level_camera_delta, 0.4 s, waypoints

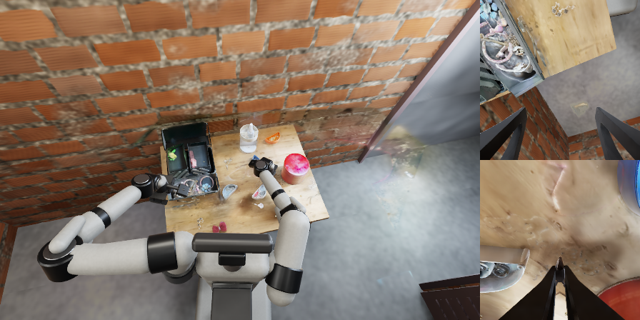R 171 1235 630, 9 99 -6, 51 0 86, 9. L -291 976 418, -1 100 0, -19 0 -98, 69. Camera 1267, 1 85 52, 100 -1 0

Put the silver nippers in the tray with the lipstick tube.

R501488505501500500493 L500500500500500500501
